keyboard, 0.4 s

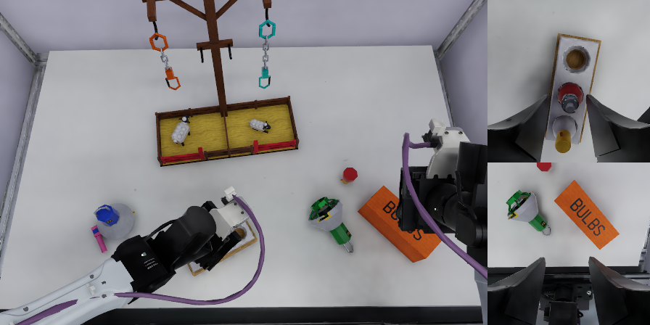R 286 649 168, 0 87 49, 100 0 1, 53. L -70 817 152, 51 75 42, 63 0 -77, 46. Camera 899, -2 93 37, 100 2 0

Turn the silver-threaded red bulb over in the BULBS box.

L> s1 x46
